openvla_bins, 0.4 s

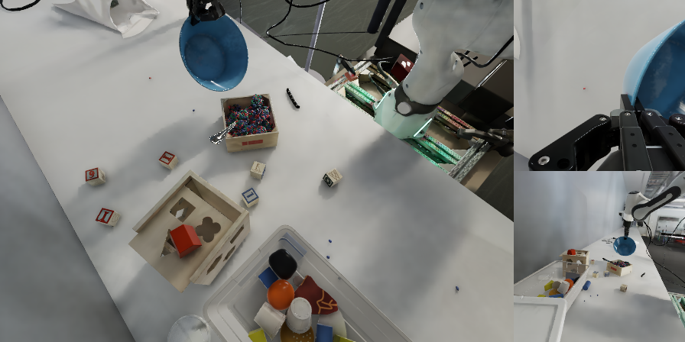R -138 -339 525, -35 13 93, 66 74 14, 4. Camera 542, 1 -45 -89

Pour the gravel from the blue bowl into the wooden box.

114 118 146 108 148 119 0
